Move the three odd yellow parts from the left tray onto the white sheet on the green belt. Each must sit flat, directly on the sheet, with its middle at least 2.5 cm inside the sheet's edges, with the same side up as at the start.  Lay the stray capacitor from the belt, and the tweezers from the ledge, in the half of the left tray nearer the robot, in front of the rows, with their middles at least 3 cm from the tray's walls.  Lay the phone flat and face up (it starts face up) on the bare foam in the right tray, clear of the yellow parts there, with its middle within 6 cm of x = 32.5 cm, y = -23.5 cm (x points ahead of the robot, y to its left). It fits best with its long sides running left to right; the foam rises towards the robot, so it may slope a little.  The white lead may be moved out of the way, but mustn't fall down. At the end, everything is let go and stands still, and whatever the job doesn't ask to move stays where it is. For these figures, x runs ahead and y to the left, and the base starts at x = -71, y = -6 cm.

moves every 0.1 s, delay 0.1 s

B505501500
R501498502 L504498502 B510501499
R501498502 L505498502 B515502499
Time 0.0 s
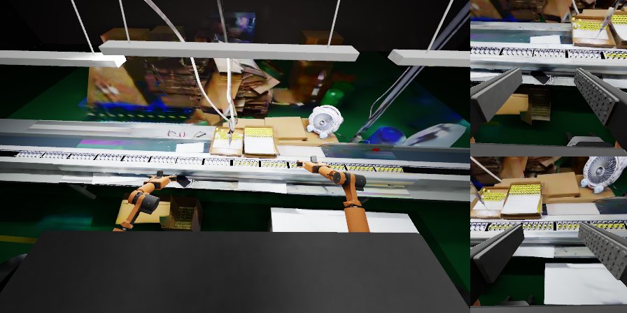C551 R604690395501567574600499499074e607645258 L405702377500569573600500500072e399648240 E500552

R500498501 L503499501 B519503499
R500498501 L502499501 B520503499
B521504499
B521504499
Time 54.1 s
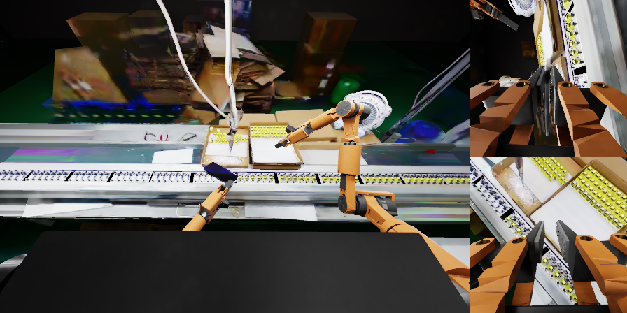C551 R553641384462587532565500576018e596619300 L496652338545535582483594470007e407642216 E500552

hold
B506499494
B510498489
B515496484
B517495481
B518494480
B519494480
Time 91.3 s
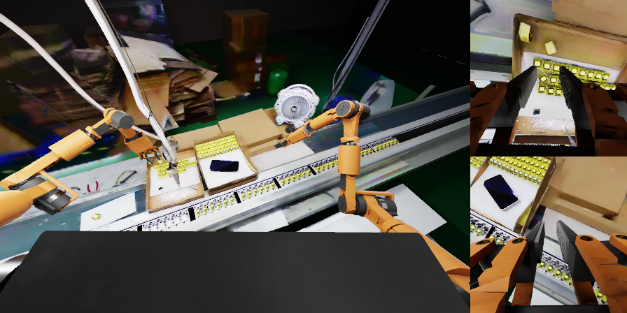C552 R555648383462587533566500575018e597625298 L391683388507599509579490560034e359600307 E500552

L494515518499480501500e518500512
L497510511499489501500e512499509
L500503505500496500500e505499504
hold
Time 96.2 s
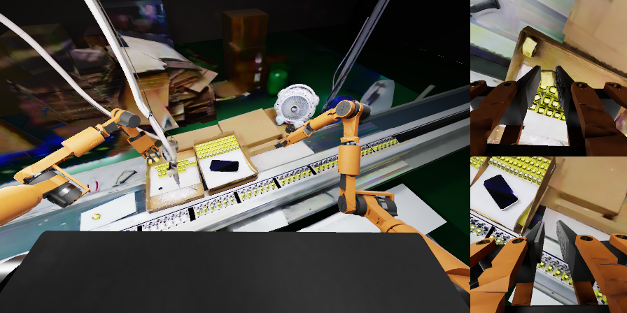C552 R555648383462587533566500575018e597626298 L387684389504600509575491565022e359598308 E500552

L479477471500513500500
L476476469499514500500
L477475469500514500500
L486486482500508500500
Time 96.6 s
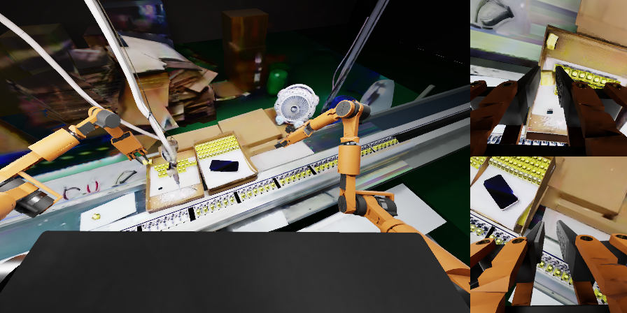C552 R555648383462587533566500575018e597626298 L378673377506599508587491548022e347595301 E500552

L495497494
hold
hold
L499504497e499503497
L494514487499503499500e494509487
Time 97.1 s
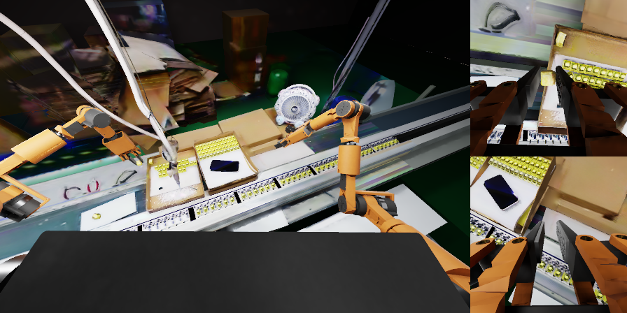C552 R555648383462587533566500575018e597626298 L376674375507600507588491546022e342596294 E500552

L486526473499507497500e489516474
L478534461499509496500e483520461
L470539450498511497500e481520452
L464538444499513498500e480516446
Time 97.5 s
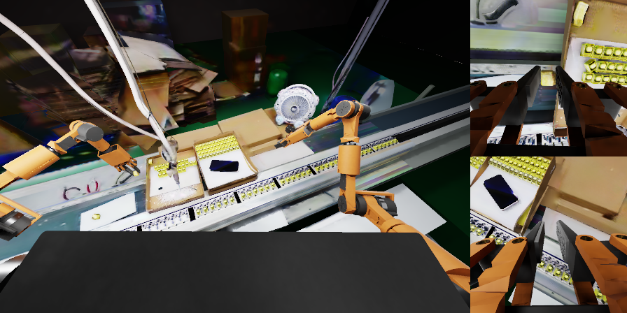C552 R555648383462587533566500575018e597626298 L366688358512599504594487531022e335601279 E500552

L460534441500515499500e479510442
L459527442501515501500e481503444
L460519445501515502500e482497447
L464513451501516503500e485492455
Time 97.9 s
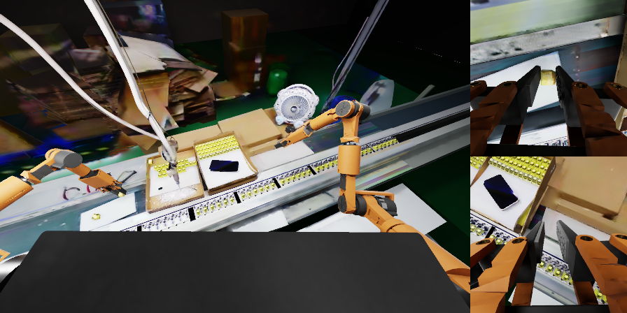C552 R555648383462587533566500575018e597626298 L350697337512599503599487510022e329603261 E500552

L470507460501514503500e488490464
L479503471500511503500e491491475
L488501483500507502500e495494486
L496501494e498497494
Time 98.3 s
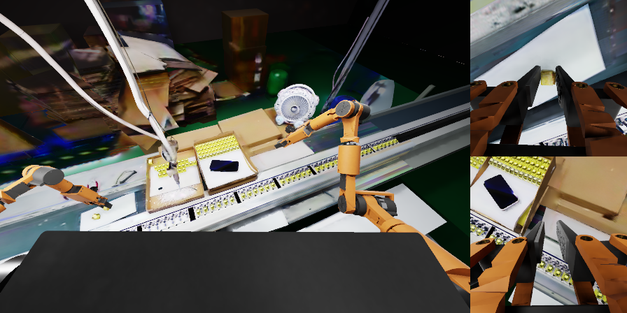C552 R555648383462587533566500575018e597626298 L341699325509600502599491493022e324600249 E500552

hold
hold
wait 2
L500504500
L500508500
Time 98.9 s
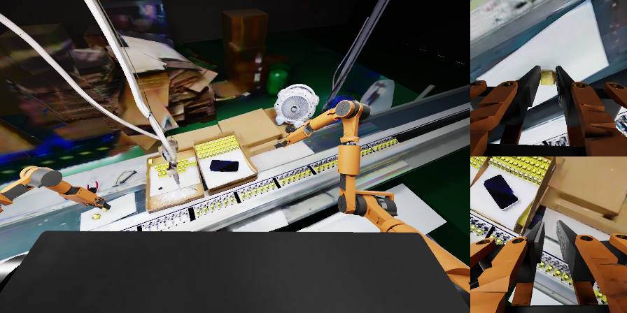C552 R555648383462587533566500575018e597626298 L340699325509600503599491493022e324600248 E500552

L500510500
L500510500
L500510501
L500510501
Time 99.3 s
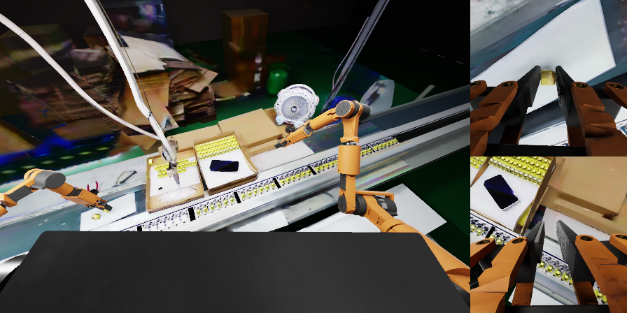C552 R555648383462587533566500575018e597626298 L340703325509600502599491493022e325602248 E500552

L500510501
L500510501
L500506500
hold
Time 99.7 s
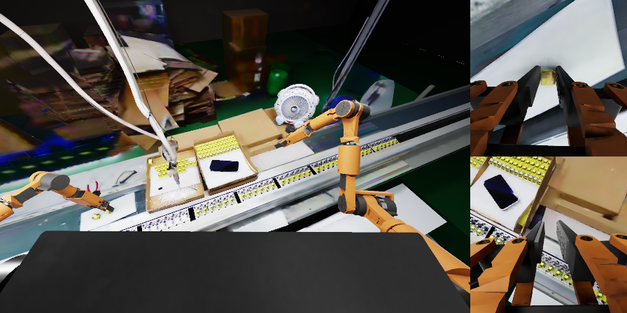C552 R555648383462587533566500575018e597626298 L340707325509600502599491493022e326604249 E500552

L500500500500499500514
L500500500500499500513
L500500500500500500510
hold
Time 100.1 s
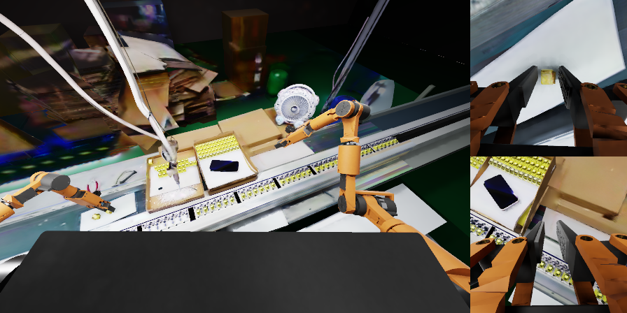C552 R555648383462587533566500575018e597626298 L340707325509600502599491493033e326604249 E500552

hold
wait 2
L499488500
L498476500
L499476504500500500506
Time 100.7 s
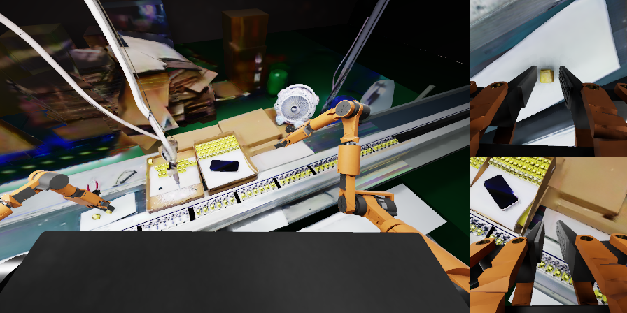C552 R555648383462587533566500575018e597626298 L340702325509600503599491493033e325602249 E500552

L504482508500499500506
L511479520501498501505
L516476530501498501500
L521471538501498501500
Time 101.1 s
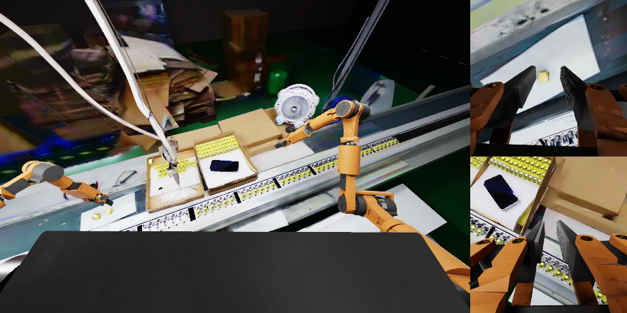C552 R555648383462587533566500575018e597626298 L344693332508600503600492495037e325600255 E500552

L524468541501497501500
L524467543501497501500
L523467543501497501500
L524466543501497501500
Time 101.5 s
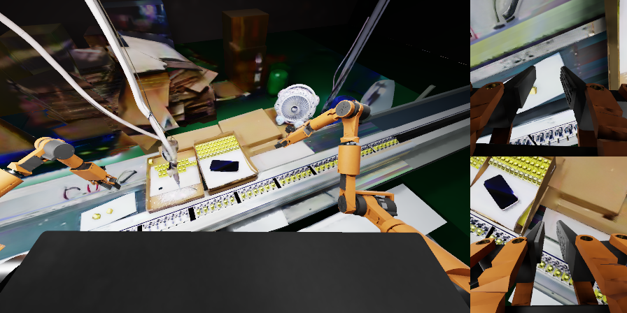C552 R555648383462587533566500575018e597626298 L354680349506600504600494501037e330600271 E500552

L524466543501497501500
L515480526
L505494509
hold
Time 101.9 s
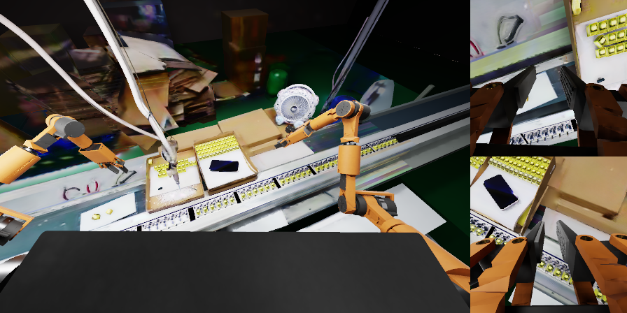C552 R555648383462587533566500575018e597626298 L361671360506600505600494503037e336599283 E500552

hold
L502503503e503501504
L508511514499497499500e511504513
L516520528499493499500e521506526
L524524540500492500500e530506536
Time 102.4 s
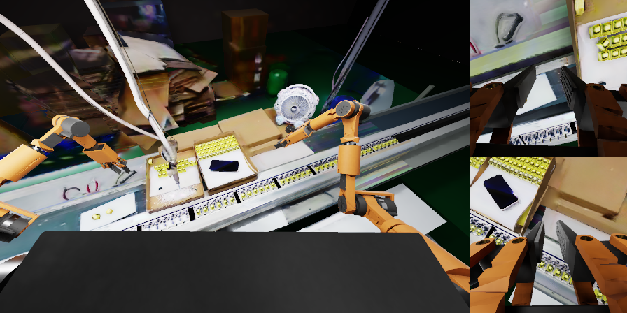C552 R555648383462587533566500575018e597626298 L363676365506600504599494509037e341600288 E500552

L529525546500493501500e537503542
L532521548500493502500e542498545
L531515548501494503500e543493544
L527508543502496505500e540490538
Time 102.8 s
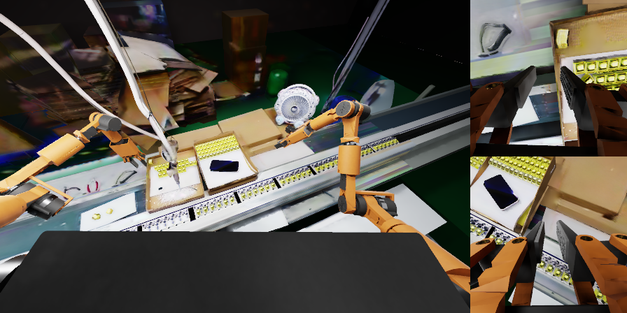C552 R555648383462587533566500575018e597626298 L375686384502600504598497519037e355600304 E500552

L520502533502498505500e533489529
L511500520501499503500e519493517
L506499509e509496508
L501499502
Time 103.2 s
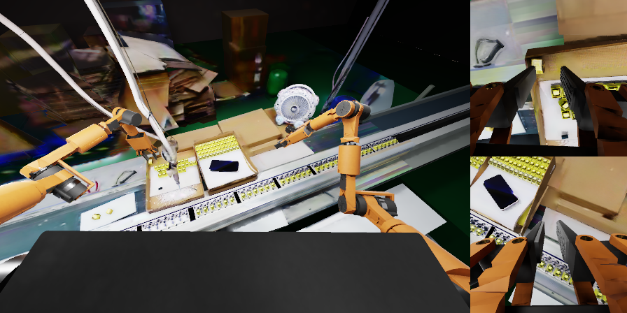C552 R555648383462587533566500575018e597626298 L382687393497600506598501521037e366597313 E500552

hold
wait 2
L500503500
L499505500
L499506500
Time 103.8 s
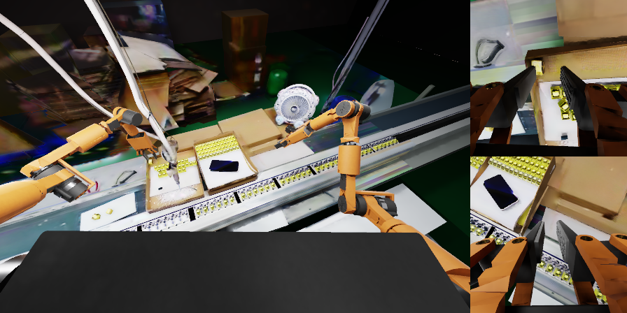C552 R555648383462587533566500575018e597626298 L381687393497600506598501522037e366597313 E500552

L499504500
L499504500
L499505500
L499506500
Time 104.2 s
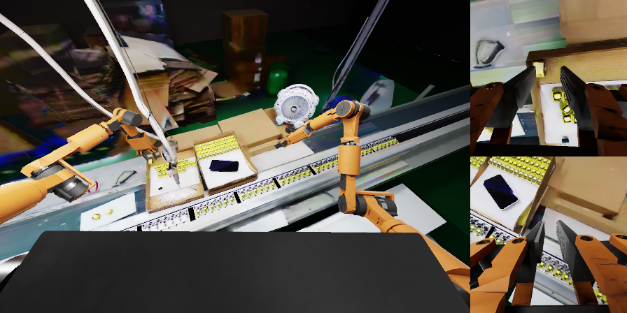C552 R555648383462587533566500575018e597626298 L380689394497600506597501522037e366598314 E500552

L500504501
L500504500
L499504500
L499504500
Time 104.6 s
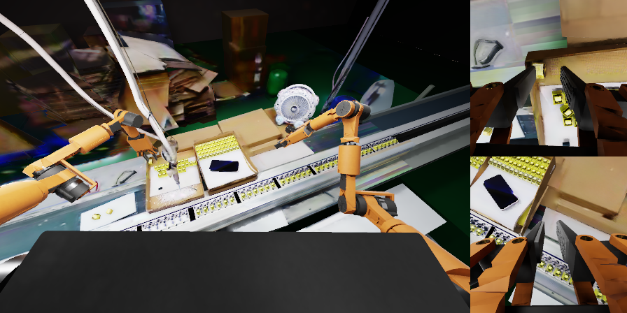C552 R555648383462587533566500575018e597626298 L380691394497600506597501522037e367598314 E500552

L500504501
L500503500
L500503500
L500503500
